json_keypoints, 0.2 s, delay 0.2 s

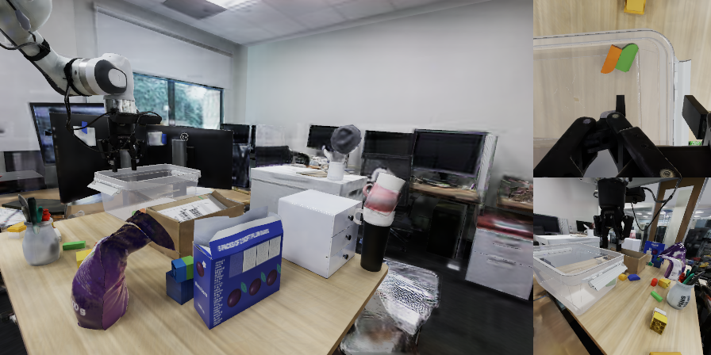R 550 274 185, -2 -6 -100, -100 3 1, 56. Camera 143 -584 359, 80 56 -21, 59 -81 6
{"arm": {"points": [551.5, 281.7, 304.8, 587.7, 273.0, 184.5, 511.4, 275.1, 185.6]}}

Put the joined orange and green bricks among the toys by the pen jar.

{"arm": {"points": [623.0, 309.0, 242.1, 637.0, 270.9, 122.9, 565.4, 296.1, 130.9]}}
